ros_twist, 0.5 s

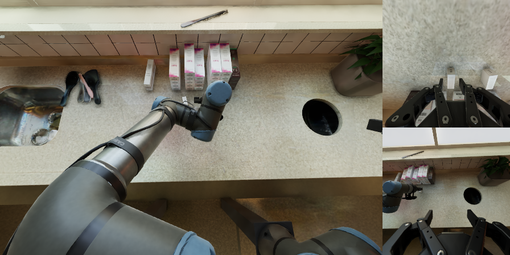R 374 -370 439, 52 1 -86, -1 -100 -2, 88. L 626 -55 38, 35 1 -94, -1 100 0, 46. Camera 289 40 728, 28 -2 -96, -2 -100 1

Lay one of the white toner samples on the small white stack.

right_twist: {linear: {x: 0.000, y: 0.000, z: 0.000}, angular: {x: 0.00, y: 0.00, z: 0.00}}
right_gripper: {position: 0.088}
left_twist: {linear: {x: 0.005, y: 0.000, z: -0.022}, angular: {x: -0.01, y: 0.02, z: 0.00}}
left_gripper: {position: 0.017}
